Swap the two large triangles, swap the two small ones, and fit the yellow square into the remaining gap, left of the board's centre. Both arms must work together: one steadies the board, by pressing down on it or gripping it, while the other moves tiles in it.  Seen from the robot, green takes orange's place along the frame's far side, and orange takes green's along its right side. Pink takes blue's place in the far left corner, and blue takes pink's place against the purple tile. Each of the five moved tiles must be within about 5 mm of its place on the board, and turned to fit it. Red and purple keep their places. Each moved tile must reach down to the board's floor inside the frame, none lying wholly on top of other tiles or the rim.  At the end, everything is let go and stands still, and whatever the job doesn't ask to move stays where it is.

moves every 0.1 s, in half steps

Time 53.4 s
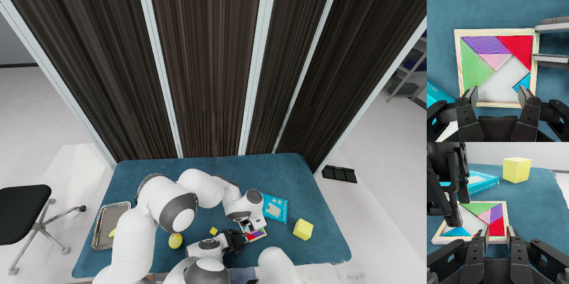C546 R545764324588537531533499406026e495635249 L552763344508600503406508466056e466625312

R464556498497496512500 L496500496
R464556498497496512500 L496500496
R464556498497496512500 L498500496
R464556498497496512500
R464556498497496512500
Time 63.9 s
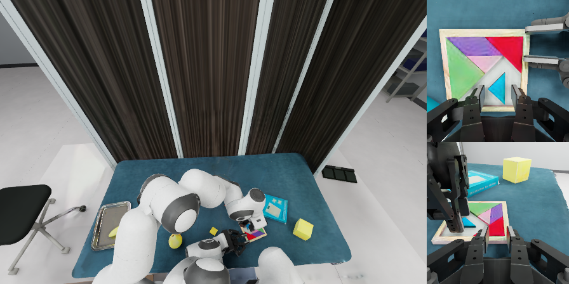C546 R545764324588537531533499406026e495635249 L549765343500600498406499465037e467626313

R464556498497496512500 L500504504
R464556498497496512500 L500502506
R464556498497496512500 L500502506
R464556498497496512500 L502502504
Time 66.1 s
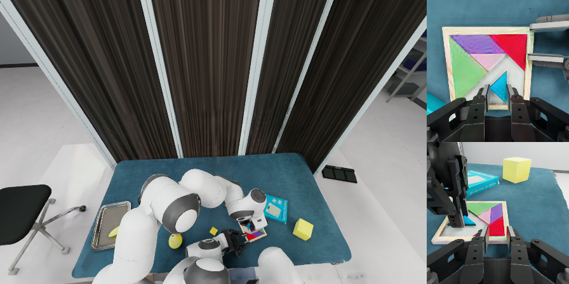C546 R545764324588537531533499406026e495635249 L550765344500600500406500466023e468626313

R464556498497496512500 L490452510498486500490
R464556498497496512500 L479452519498472502490
R464556498497496512500 L468458537496448502490
R464556498497496512500 L462462550496430502490
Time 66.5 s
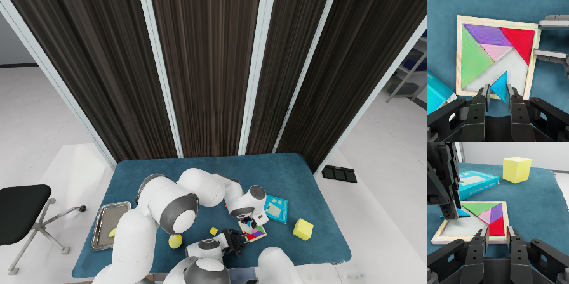C546 R545764324588537531533499406026e495635249 L550762347501600501412501452023e466625312

R464556498497496512500 L457472560496420502490
R464556498497496512500 L457478564496416502490
R464556498497496512500 L461486558496422502490
R464556498497496512500 L468492549496428502490
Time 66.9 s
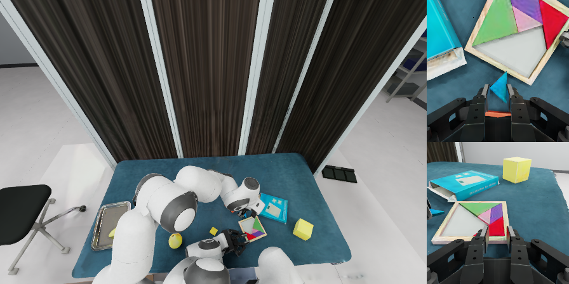C546 R545764324588537531533499406026e495635249 L544761358500600501438501422023e465625312

R464556498497496512500 L479496533496444502490
R464556498497496512500 L489502520496458500490
R464556498497498512500 L498504504496474500490
R464556498497496512500 L504506496496484500490
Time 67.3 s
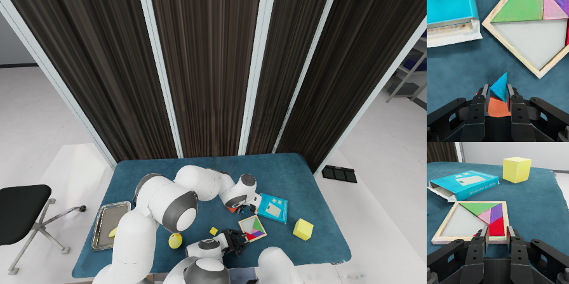C546 R545764324588537531533499406026e495635249 L541762363499600502455501411023e466625313

R464556498497496512500 L508512492494490498490
R464556498497496512500 L508518492494494498490
R464556498497496512500 L508518494494496498490
R464556498497496512500 L508516496496496498490
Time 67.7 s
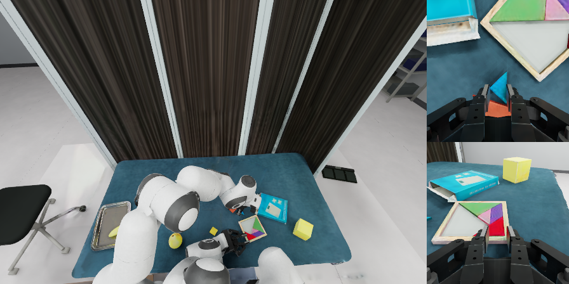C546 R545764324588537531533499406026e495635249 L541764362499600501456501410023e467626313

R464556498497496512500 L508510498496496498490
R464556498497496512500 L508506498
R464556498497496512500 L508502498
R464556498497496512500 L508500498
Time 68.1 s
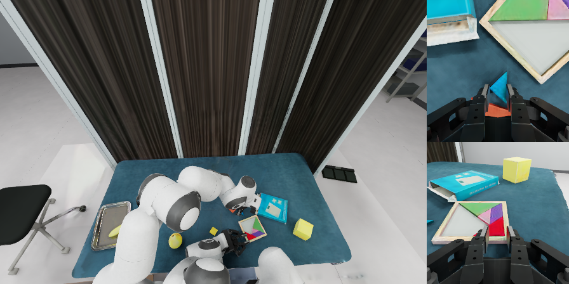C546 R545764324588537531533499406026e495635249 L541766362499600501456500410023e467627314

R464556498497496512500 L506498498
R464556498497496512500 L506498498
R464556498497496512500 L506498498
R464556498497496512500 L504498498
R464556498497496512500
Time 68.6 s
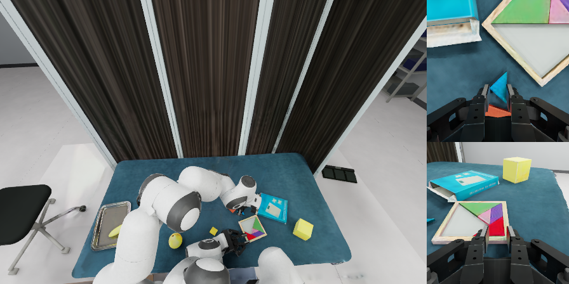C546 R545764324588537531533499406026e495635249 L542766362499600500458500409023e468627314

R464556498497496512500
R464556498497496512500
R464556498497496512500
R464556498497496512500 Le477506521
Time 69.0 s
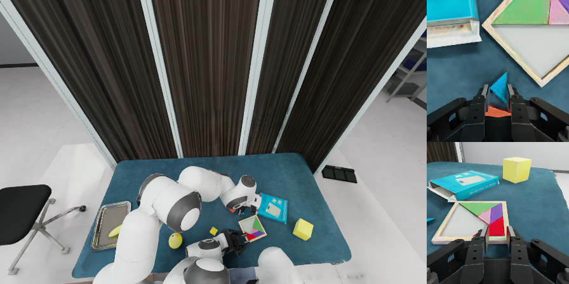C546 R545764324588537531533499406026e495635249 L542766362500600500458500409023e467627314

R464556498497496512500 Le456516540
R464556498497496512500
R464556498497496512500 L498498506
R464556498497496512500 L498500508
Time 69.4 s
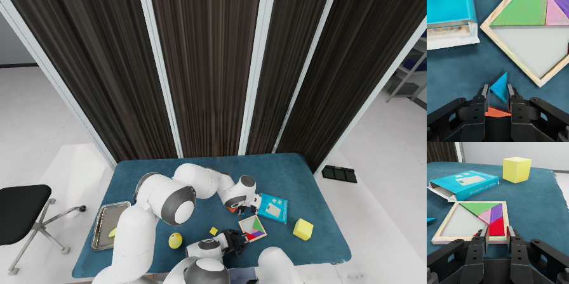C546 R545764324588537531533499406026e495635249 L542766362500600499457499410023e463629318

R464556498497496512500 L498500504
R464556498497496512500 L502500496
R464556498497498512500 L504498494
R464556498497498512500 L502496496
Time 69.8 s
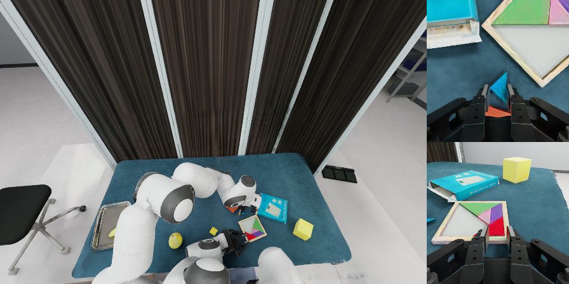C546 R545764324588537531533499406026e495635249 L542766362500600499458499409023e462630319

R464556498497496512500
R464556498497496512500 L496498502
R464556498497496512500 L494500502
R464556498497496512500 L494500502
R464556498497496512500 L496500502
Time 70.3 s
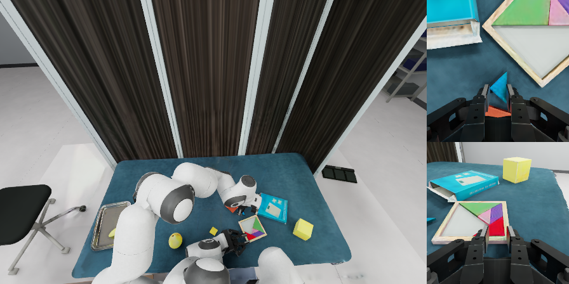C546 R545764324588537531533499406026e495635250 L542766362500600500458500409023e462630319

R464556498497496512500
R464556498497496512500
R464556498497496512500
R464556498497496512500e481522521
R464556498497496512500e486510547
R464556498495496512500e493498576
R464556498495498516500
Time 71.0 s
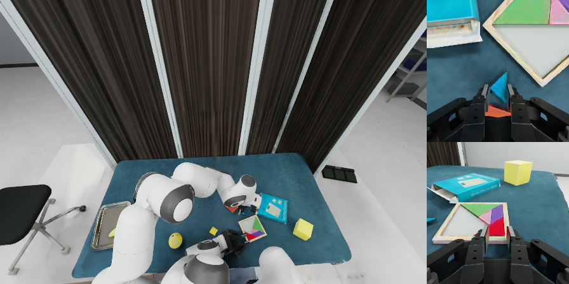C546 R545764324588534533535500406026e495634252 L542766362500600500458500409023e462630319

R466556499493500518500
R466556499493502520500
R466556499493500520500
R466556497493498518500
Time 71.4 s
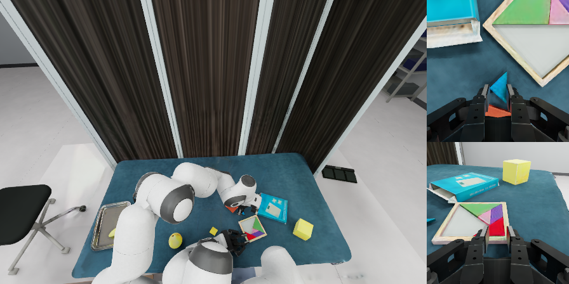C546 R545764324588535531533500406026e496632257 L542766362500600500458500409023e462630319

R466556497495496516500
R466556497495496516500
R466556497495496516500
R466556497495496516500 Le479508517
R466556497495496516500 Le456520534
R466556497493496516500 Le438534551
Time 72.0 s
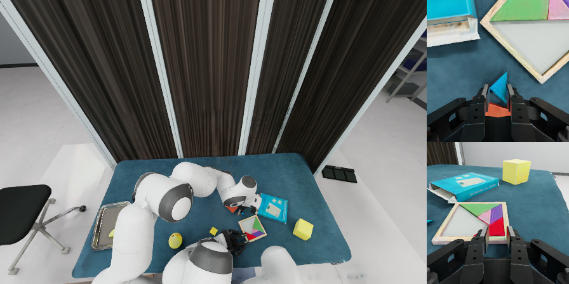C546 R545764324588535531533500406026e496632258 L541765362498600502456500410023e460630320

R466556497493496516500 L506500496496496496490
R466556497493496516500 L508504500496496494490
R466556497493496516500 L508508502
R466556497493496516500 L508506502
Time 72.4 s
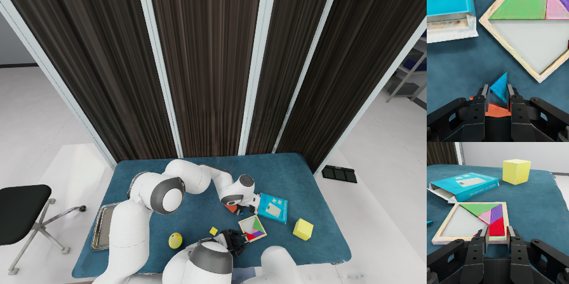C546 R545764324588535531533500406026e496632258 L540766362500600499458499409023e454633325

R466556497493496516500 L512500501
R466556497493496516500 L510494502
R466556497493496516500 L504494504
R466556497493496516500 L498496504
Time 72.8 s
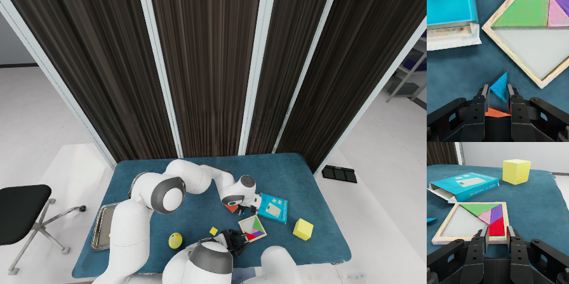C546 R545764324588535531533500406026e496632258 L542766362501600500458500409023e454634325

R466556497493496516500 L494498502
R466556497493496516500 L494500500
R466556497493496516500 L494500500
R466556497493496516500 L496500500
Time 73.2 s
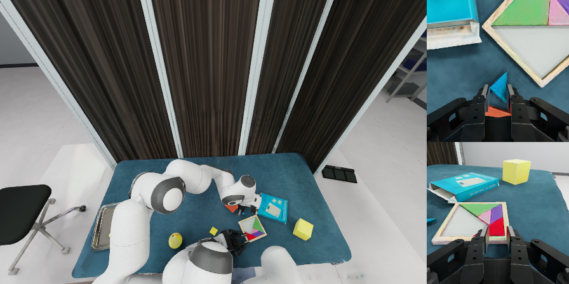C546 R545764324588535531533500406026e496632258 L542766362500600500458500409023e454634325

R466556497493496516500
R466556497493496516500
R466556497493496516500 L498498500500500500515
R466556497493496516500 L500498500500500500515
R466556497493496516500 L500498500500500500515
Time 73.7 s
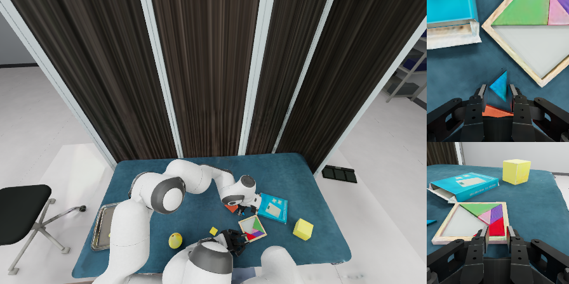C546 R545764324588535531533500406026e496632258 L542766362500600500458500409034e454634325

R466556497493496516500 L500498500500500500507
R466556497493496516500 L500480500
R466556497493496516500 L500462500
R466556497493496516500 L509454486502486502500
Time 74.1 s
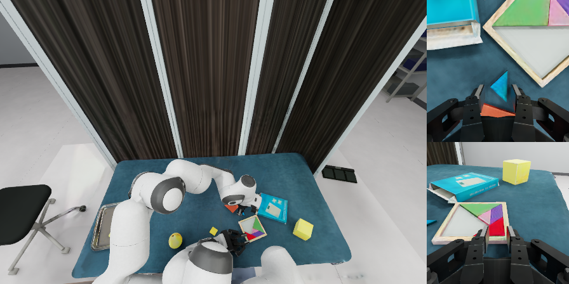C546 R545764324588535531533500406026e496632258 L542765362500600500458500409037e454634325

R466556497493496516500 L513450471502472502500
R466556497493496516500 L524456445504448502500
R466556497493496516500 L531464421504432502500
R466556497493496516500 L536478403506422502500
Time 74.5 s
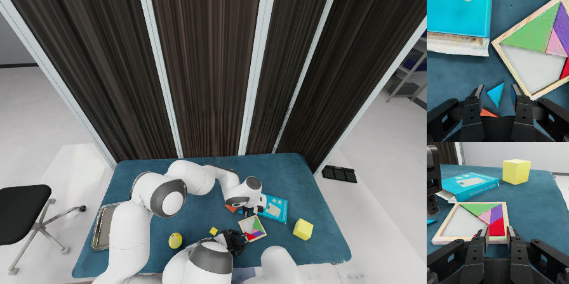C546 R545764324588535531533500406026e496632258 L548760357500600503482503402037e457631322

R466556497493496516500 L534488399508418502500
R466556497493496516500 L530498411508422500500
R466556497493496516500 L523506425508430498500
R466556497493496516500 L514510447506444498500
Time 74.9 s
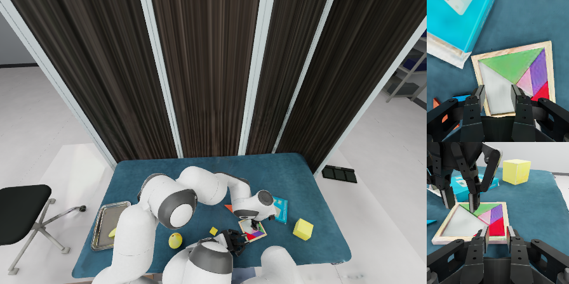C546 R545764324588535531533500406026e496632258 L555761343497600507519508402037e466628315

R466556497493496516500 L506514462504458496500
R466556497493496516500 L497508480502474496500
R466556497493496516500 L492502490500484498500
R466556497495496516500 L490496496500492498500
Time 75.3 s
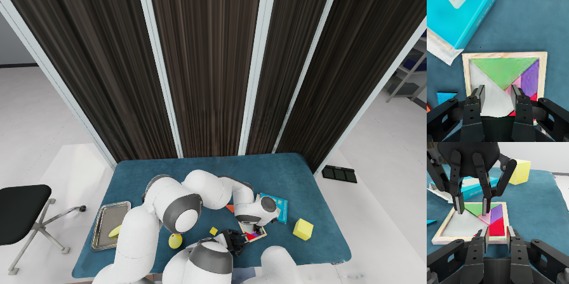C546 R545764324588535531533500406026e496632258 L556764340496600508532509406037e469628313

R466556497495496516500 L490494498
R466556497493496516500 L492492496
R466556497493496516500 L492492494
R466556497493496516500 L492492492
